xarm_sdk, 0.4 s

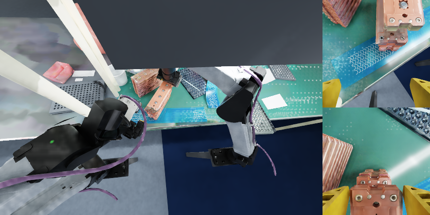R 392 -22 147, 32 -18 -93, -54 -84 -2, 60. L 188 158 155, 52 -33 -79, -53 -85 0, 81. Camera 44 71 557, 42 -8 -90, -8 -100 5
right.set_servo_cartesian([391.5, -22.5, 146.7, -178.7, -21.4, -33.1])
right.set_gripper_position(548)
left.set_servo_cartesian([187.9, 158.3, 155.3, -179.8, -38.1, -32.5])
left.set_gripper_position(737)

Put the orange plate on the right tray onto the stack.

right.set_servo_cartesian([365.4, -63.7, 179.0, -176.9, -21.6, -33.8])
right.set_gripper_position(177)
left.set_servo_cartesian([187.9, 158.4, 155.1, -179.8, -38.0, -32.4])
left.set_gripper_position(747)
